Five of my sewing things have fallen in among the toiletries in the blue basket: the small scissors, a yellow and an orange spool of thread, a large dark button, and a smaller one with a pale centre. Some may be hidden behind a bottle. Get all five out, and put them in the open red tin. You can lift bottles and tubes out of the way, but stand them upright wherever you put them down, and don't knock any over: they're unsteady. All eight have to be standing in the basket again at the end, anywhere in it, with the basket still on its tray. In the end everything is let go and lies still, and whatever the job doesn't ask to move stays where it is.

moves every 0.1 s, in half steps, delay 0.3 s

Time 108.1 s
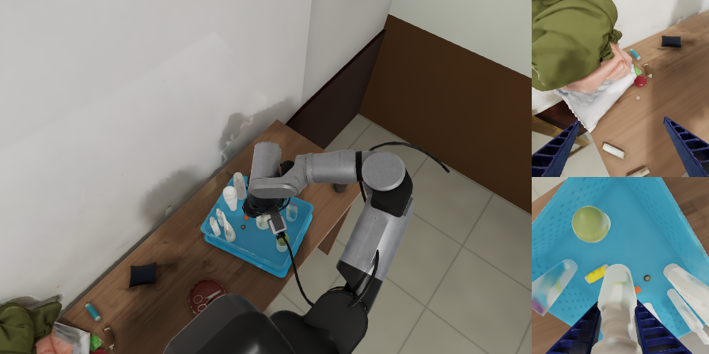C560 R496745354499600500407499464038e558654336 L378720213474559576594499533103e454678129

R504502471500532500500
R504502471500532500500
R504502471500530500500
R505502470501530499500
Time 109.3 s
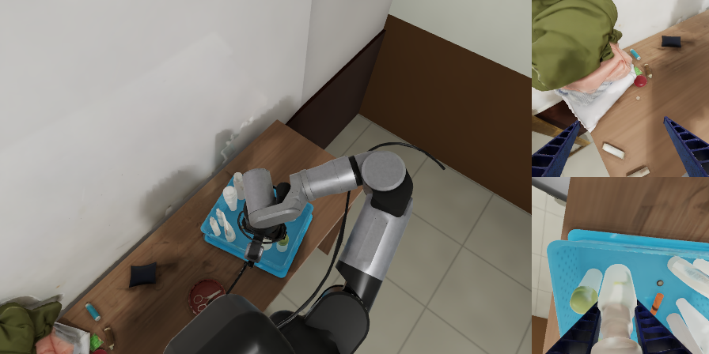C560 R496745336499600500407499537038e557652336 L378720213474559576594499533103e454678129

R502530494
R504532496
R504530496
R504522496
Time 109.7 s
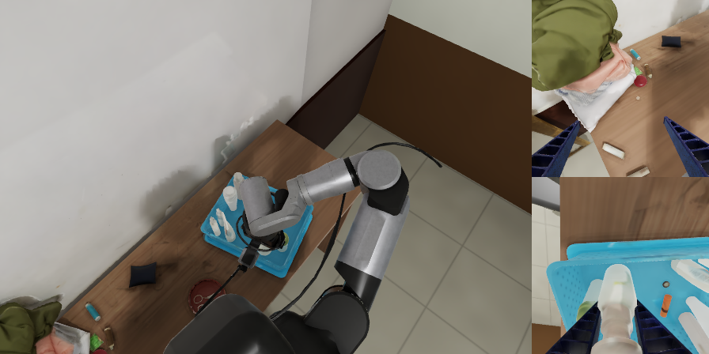C560 R496748334499600501412499548038e555653337 L378720213474559576594499533103e454678129

R503512497
R501508496
R501508499
R503506497500500500523
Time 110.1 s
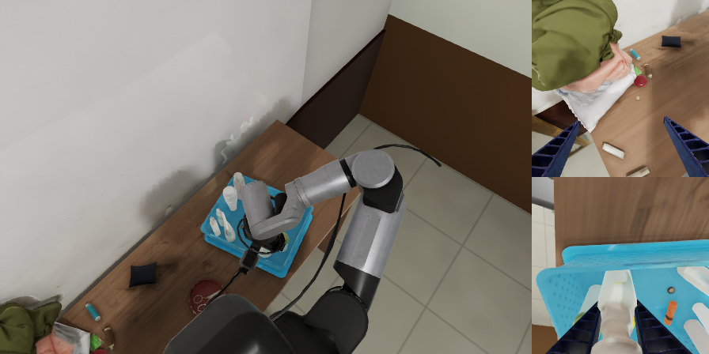C560 R496752333499600501412499547038e554654338 L378720213474559576594499533103e454678129

R501504499500500500523
R503504497499500499515
R503504497
R501504499
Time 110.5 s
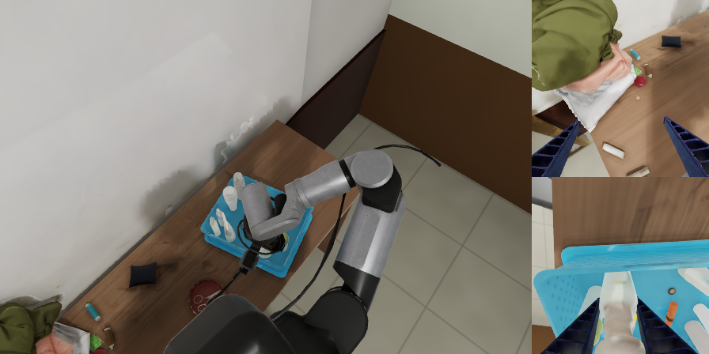C560 R496753333499600501412499548044e554655338 L378720213474559576594499533103e454678129

hold
hold
R501498499
R500494500
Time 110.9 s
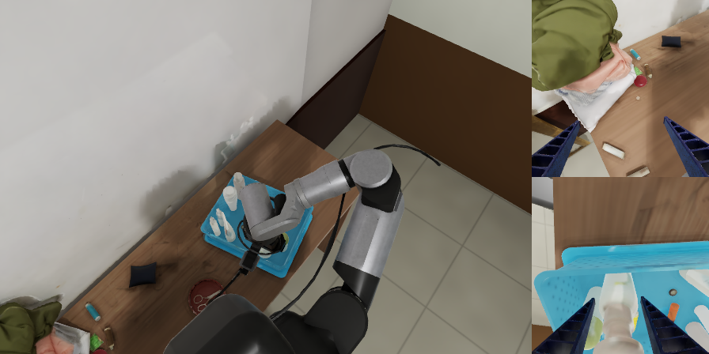C560 R496753333500600500412499548059e553655338 L378720213474559576594499533103e454678129

R500484500500500500512
R499476501501500501512
R499472501501500501507
R500472500
R497472500
R497474500
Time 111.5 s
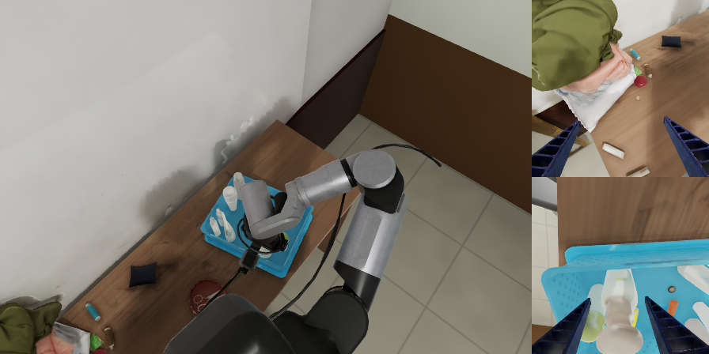C560 R497750333500600500412500548070e554654337 L378720213474559576594499533103e454678129

R497474503
R497472503
R497472503
R497472503
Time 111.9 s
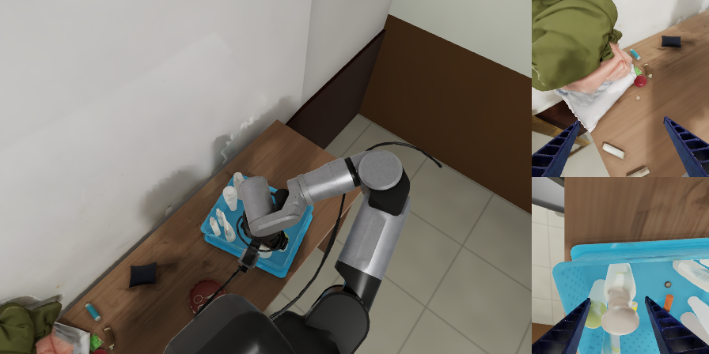C560 R497745332500600500412500548070e556652336 L378720213474559576594499533103e454678129

R499472501
R497472503
R497472503
R497472503
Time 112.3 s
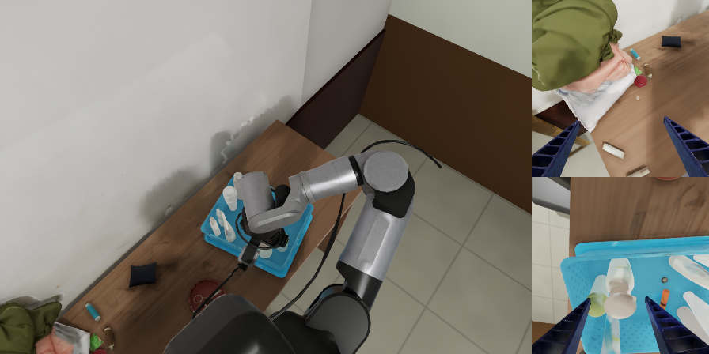C560 R497740332500600500412500548070e557651336 L378720213474559576594499533103e454678129

R499472501
R500472503
R499482504
R497492503
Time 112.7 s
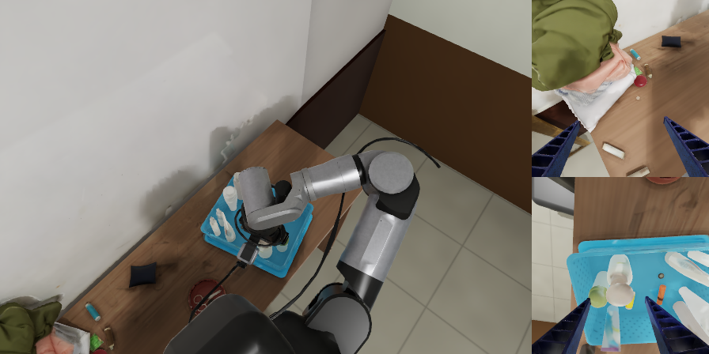C560 R497735332500600500412500548070e558650335 L378720213474559576594499533103e454678129

hold
hold
R500498503500498500500e500500500
R499500510500490500500e503500500
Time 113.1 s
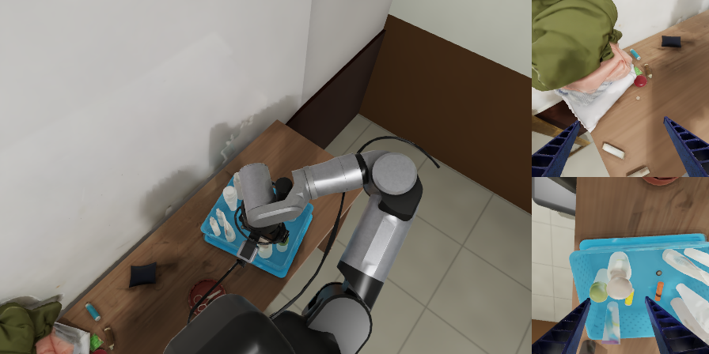C560 R497733333500600500412499548070e558649334 L378720213474559576594499533103e454678129

R498504517499484501500e504502498
R502508525499478501500e507504498
R503512532500472500500e510504498
R506514535500470500500e510504498
R509514538500470500500e511504496
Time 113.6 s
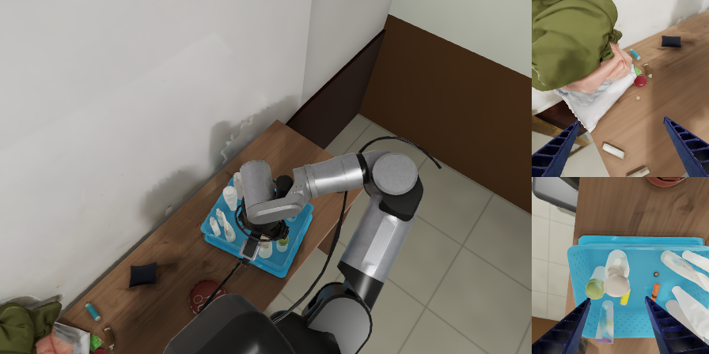C560 R496733335499600500408499539070e559649334 L378720213474559576594499533103e454678129

R511512539500470500500e511504496
R511512536500472500500e510504498
R511512533500476500500e508504497
R510510525500482500500e507502498
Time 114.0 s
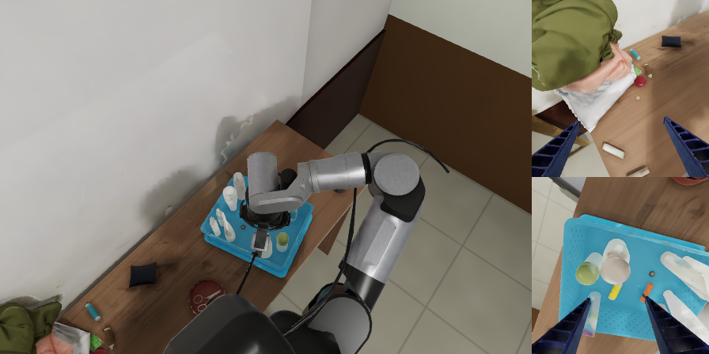C560 R498735342499600500401499517070e560650334 L378720213474559576594499533103e454678129

R508506515500490500500e504502498
R503502508e503502500
R502502504
hold
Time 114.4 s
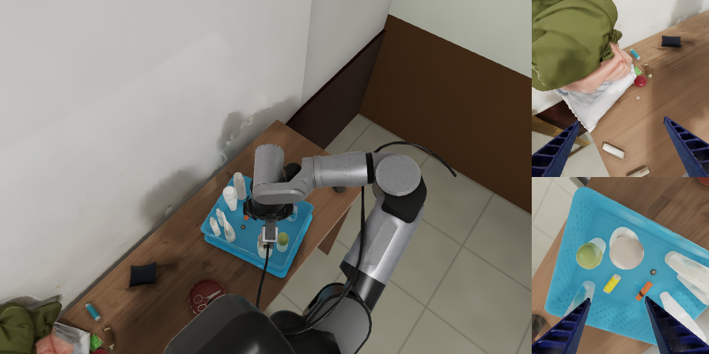C560 R500737348499600499400499501070e562651333 L378720213474559576594499533103e454678129

hold
hold
hold
R497500503500496500500e499500501
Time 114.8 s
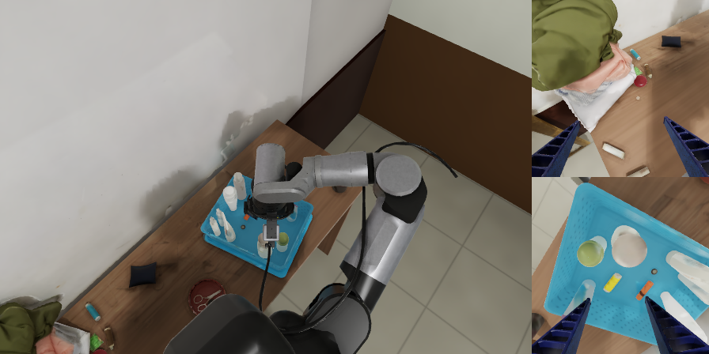C560 R500737348499600499400499500070e562651333 L378720213474559576594499533103e454678129

R493504507500492500500e493502505
R488508513500486500500e488504508
R483514519501478499500e482506511
R477518525501470499500e477508514
R475524528500466500500e474512514
R475528531500464500500e473516516
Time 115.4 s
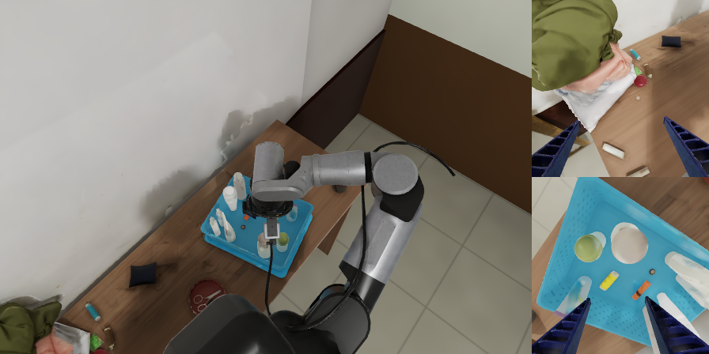C560 R499738350499600499400499494070e561651334 L378720213474559576594499533103e454678129

R474534533500462500500e471520517
R471538533500458500500e468524518
R474540533500458500500e468526518
R475542528500460500500e470528516
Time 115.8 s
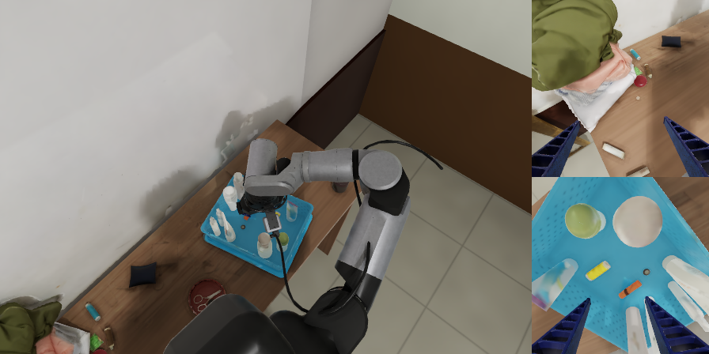C560 R494744357500600500406500465070e555654337 L378720213474559576594499533103e454678129

R479544527500462500500e471530515
R480544522500464500500e474532512
R484542521500466500500e477530511
R485538516497470500500e479528508
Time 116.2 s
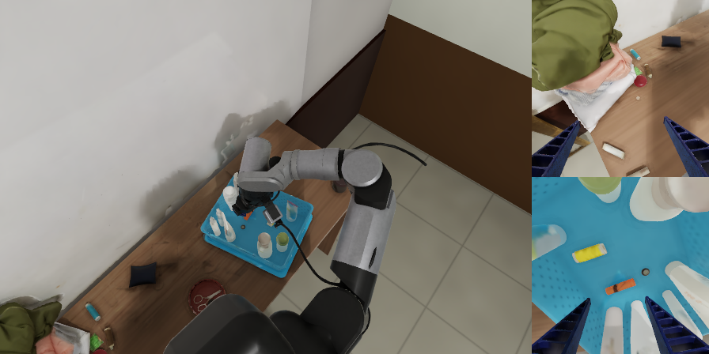C560 R488752364500600500422500438070e549660341 L378720213474559576594499533103e454678129

R490532515499478501500e483524507
R492524509500484500500e489518504
R496516504500490500500e493512502
R497506500e496506502
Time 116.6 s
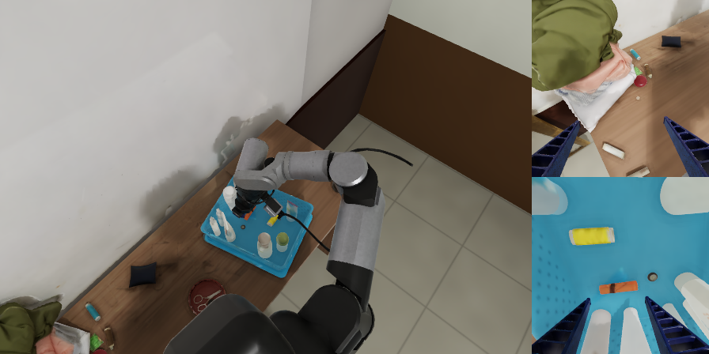C560 R486759367500600500438500422070e545665342 L378720213474559576594499533103e454678129

hold
hold
hold
hold
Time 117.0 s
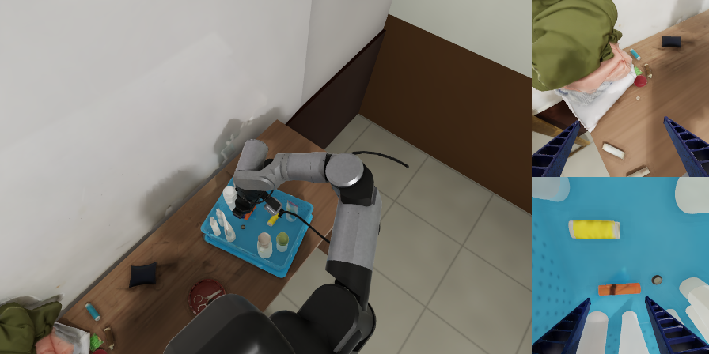C560 R484762369499600500444499417070e544667343 L378720213474559576594499533103e454678129

R500508500
R501516499
R501518499
R501516499
R500514500
R501514501
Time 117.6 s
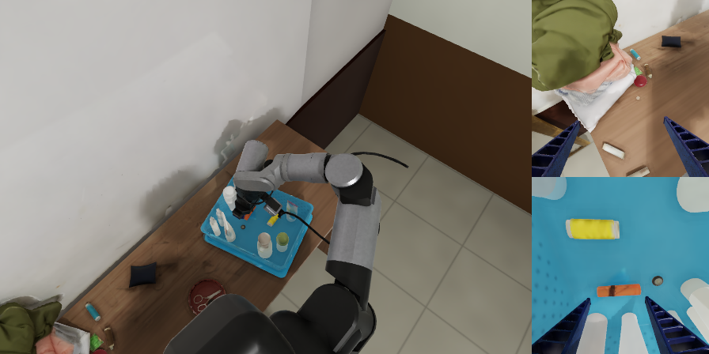C560 R484764369499600500444499417070e544668343 L378720213474559576594499533103e454678129

R501514501
R501510499
R501508499
R500508500
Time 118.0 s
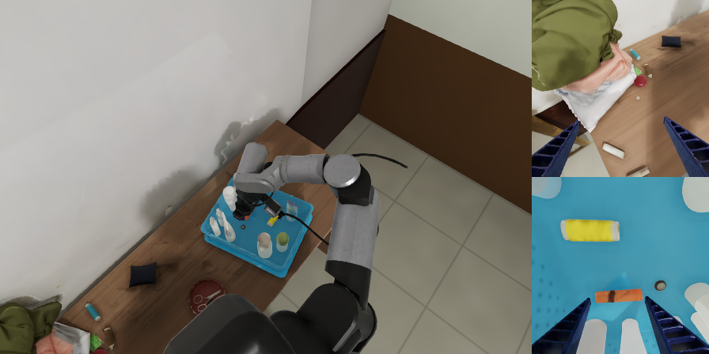C560 R484766369499600499444499417070e543669343 L378720213474559576594499533103e454678129

R501508499
R500504500500500500494
R501502501501500499494
R500502500501500499488
